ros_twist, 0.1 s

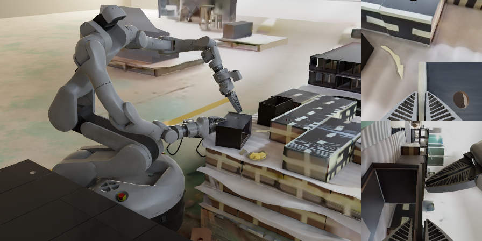R 489 274 106, 66 75 1, -1 -1 100, 14. L 536 405 135, 50 -2 -87, -5 -100 -1, 9. Camera 970 -1732 861, -32 88 -34, 94 34 0

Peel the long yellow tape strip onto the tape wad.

right_twist: {linear: {x: -0.008, y: 0.009, z: 0.019}, angular: {x: 0.04, y: -0.06, z: 0.03}}
right_gripper: {position: 0.000}
left_twist: {linear: {x: 0.003, y: 0.033, z: 0.056}, angular: {x: 0.00, y: 0.00, z: 0.00}}
left_gripper: {position: 0.000}
